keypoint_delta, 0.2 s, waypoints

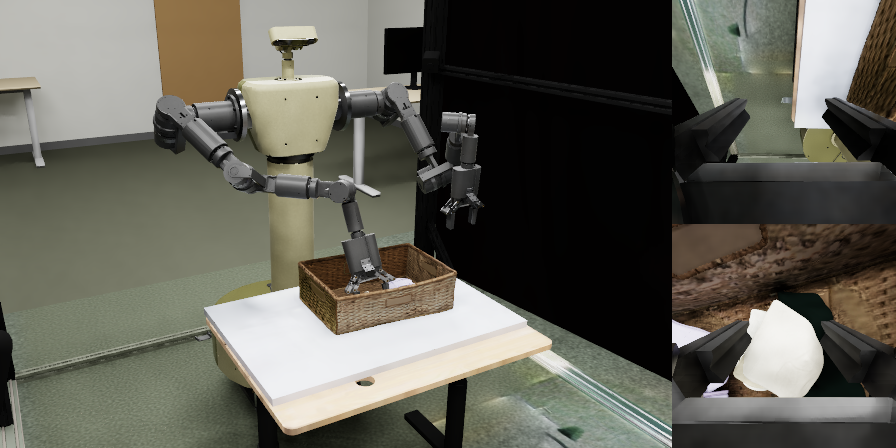R 112 840 1625, 25 93 -29, -95 18 -25, 70. L 406 712 1930, -2 100 5, -87 1 -49, 78. Camera 874, 0 34 94, 100 0 0

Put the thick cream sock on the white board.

R500500500496501498504499500 L498502500499499500500500499
